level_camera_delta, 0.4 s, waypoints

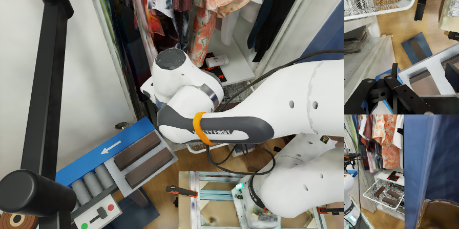R -9 739 333, -2 100 -3, 14 -3 -99, 68. Camera 968, 0 89 45, 100 0 0

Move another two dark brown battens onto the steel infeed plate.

R539527583502546498499
